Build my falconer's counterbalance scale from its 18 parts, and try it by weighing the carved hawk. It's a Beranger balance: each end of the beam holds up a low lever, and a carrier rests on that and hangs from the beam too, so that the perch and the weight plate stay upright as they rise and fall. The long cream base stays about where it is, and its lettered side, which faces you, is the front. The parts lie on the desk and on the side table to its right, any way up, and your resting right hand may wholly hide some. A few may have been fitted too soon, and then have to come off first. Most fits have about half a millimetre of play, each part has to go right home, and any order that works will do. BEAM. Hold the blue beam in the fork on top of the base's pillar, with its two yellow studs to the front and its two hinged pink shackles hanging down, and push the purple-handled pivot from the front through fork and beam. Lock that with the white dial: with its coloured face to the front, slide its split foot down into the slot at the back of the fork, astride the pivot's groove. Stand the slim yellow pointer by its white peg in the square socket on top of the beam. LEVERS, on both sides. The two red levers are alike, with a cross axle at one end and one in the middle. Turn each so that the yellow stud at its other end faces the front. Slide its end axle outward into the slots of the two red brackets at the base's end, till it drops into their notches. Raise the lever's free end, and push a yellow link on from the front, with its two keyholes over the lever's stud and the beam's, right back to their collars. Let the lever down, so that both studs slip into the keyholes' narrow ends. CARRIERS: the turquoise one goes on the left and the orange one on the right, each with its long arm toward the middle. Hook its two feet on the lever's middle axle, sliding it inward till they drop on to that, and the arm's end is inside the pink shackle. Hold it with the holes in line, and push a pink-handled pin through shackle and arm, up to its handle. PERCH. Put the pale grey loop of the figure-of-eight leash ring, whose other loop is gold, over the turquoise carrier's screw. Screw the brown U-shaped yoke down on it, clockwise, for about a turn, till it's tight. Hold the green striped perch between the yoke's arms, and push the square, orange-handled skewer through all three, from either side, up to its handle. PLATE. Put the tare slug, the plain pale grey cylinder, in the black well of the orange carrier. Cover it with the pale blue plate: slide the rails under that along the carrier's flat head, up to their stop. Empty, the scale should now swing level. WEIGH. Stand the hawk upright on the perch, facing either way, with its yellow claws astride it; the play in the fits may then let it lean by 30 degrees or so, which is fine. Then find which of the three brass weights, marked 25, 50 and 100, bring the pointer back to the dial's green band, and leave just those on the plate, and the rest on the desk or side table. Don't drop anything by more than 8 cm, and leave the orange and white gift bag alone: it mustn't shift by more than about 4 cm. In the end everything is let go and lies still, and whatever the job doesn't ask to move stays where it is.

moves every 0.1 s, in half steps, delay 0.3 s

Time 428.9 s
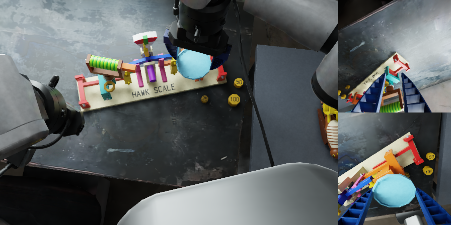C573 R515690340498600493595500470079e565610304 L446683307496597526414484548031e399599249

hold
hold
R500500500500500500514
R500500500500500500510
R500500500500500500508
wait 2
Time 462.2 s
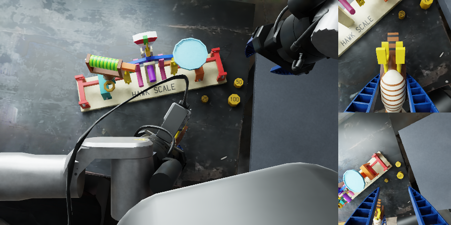C573 R549674333484597520586524455057e612616281 L501705295520591537588500453046e423632262

L503502497496498499490e500502500
L511504485490494491490e496504494
L526504473481490479490e487510483
L538504462474486469490e479516474
L547496459467480458490e473518466
L551482460464472450490e467520458
L554464469460466443490e465520451
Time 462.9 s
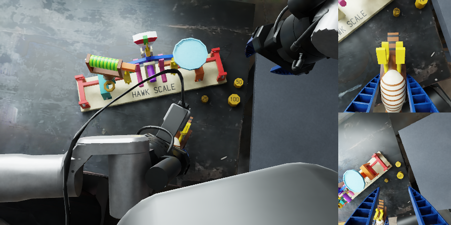C573 R549674333484597520586524455057e612616281 L505705292528591530589486458046e422633260

L556446484460460436490e464520444
L544428508459452432490e463518440
L527412532460448430490e462516435
L502402559463442431490e465512434
L474398580467438433490e467508433
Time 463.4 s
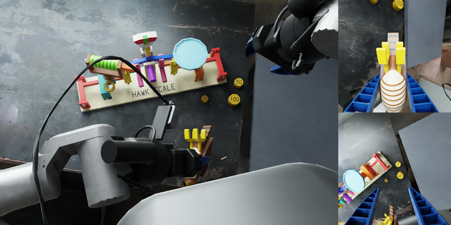C573 R549674333484597520586524455057e612616281 L518697284561578515579440490046e415637250

L444402595468436435490e468504431
L415412605472436438490e473502434
L392424606478436445490e474498437
L376442598482438452490e477494442
L370454584484444457490e481492450
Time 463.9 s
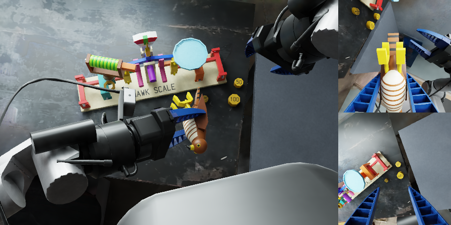C573 R549674333484597520586524455057e612616281 L515669302586532540512412545046e405640232

L373468568486452464490e485490455
L388478552490460474490e488490465
L413488535492468480490e488488477
L448494519495482488490e494494485
L481500506499494496490e498500493
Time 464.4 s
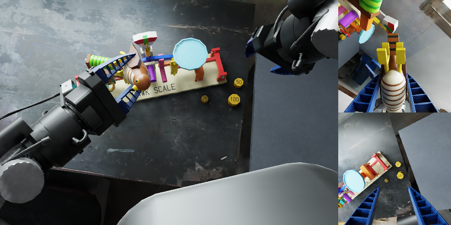C573 R549674333484597520586524455057e612616281 L485655324565509575455426549046e401638220

L493502502
hold
hold
hold
hold
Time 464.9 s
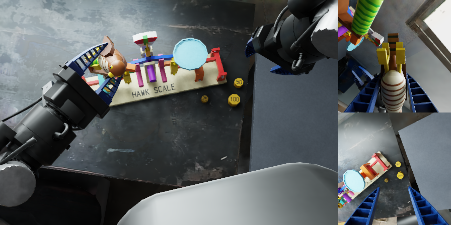C573 R549674333484597520586524455057e612616281 L476654328557507582444430545046e400637217

L500494506497494489490e501502504
L495482522491482463490e515520505
L484478537485468436490e537548502
L466494546477458417490e553566498
L457526541470454419490e559562498
L462548528469460433490e554552496
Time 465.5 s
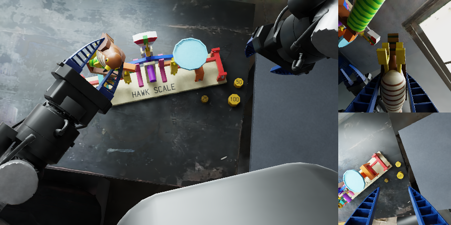C573 R549674333484597520586524455057e612616281 L474651331550501587429444541046e402640217

L479544512478476457490e537534497
L492522504491490482490e515514499
L499506502
hold
hold
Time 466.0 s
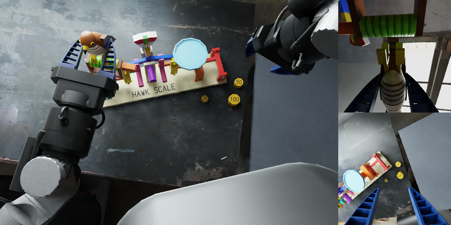C573 R549674333484597520586524455057e612616281 L466657339520501598402499520046e413652217

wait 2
L501502498
L501506498499498502490
L501508496
L501510496499498502490
L499510497
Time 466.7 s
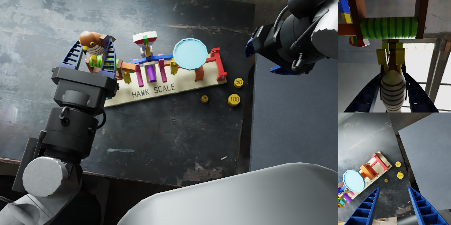C573 R549674333484597520586524455057e612616281 L466657339519501598402500519046e414652217

L501512498
L501510498
L501510498
L500510500
L498510499
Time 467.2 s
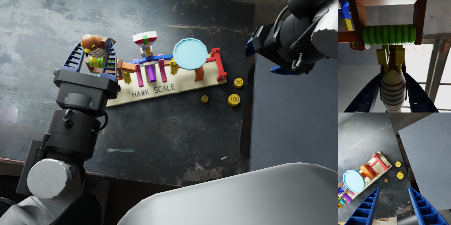C573 R549674333484597520586524455057e612616281 L466659339518501598402498518046e415653216

L498510499
L498510499
L498510499
L500510500
L500510500
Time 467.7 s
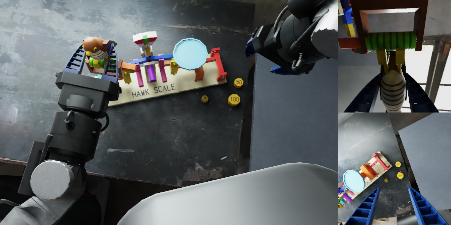C573 R549674333484597520586524455057e612616281 L467662338518501598402499518046e416654215

L498508499
L498508499
L498510499
L498510499
L498510499
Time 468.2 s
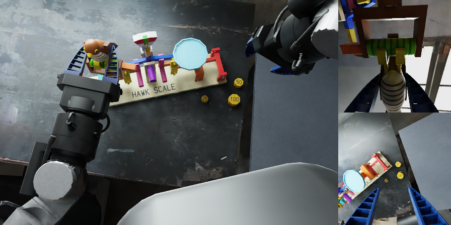C573 R549674333484597520586524455057e612616281 L467664338518501598402499518046e417655215

L500508500
L500506500
hold
hold
hold
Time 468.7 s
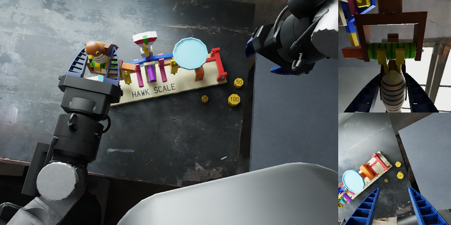C573 R549674333484597520586524455057e612616281 L467666339518501598402499518046e419656214

hold
L498502499500498500516
L498500499500498500516
L498500499500500500514
hold
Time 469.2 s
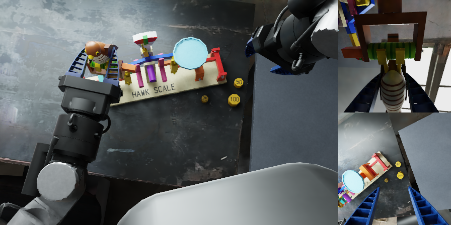C573 R549674333484597520586524455057e612616281 L467666339518501598402499518046e419657214

hold
hold
hold
L499500489
L496500480
